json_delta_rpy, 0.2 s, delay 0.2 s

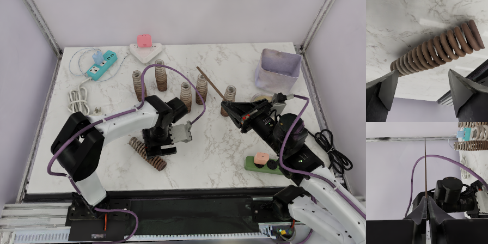R 237 -102 301, 81 58 -1, -1 -1 -100, 3. L 208 150 69, 4 11 -99, -97 -22 -6, 76. Camera -184 15 936, 49 1 -87, 2 -100 -1

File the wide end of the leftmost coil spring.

{"right": {"grip": 0.00}, "left": {"position": {"x": 3.3, "y": 3.7, "z": -1.3}, "rotation": {"roll": -1.1, "pitch": 1.9, "yaw": 20.5}, "grip": 0.90}}
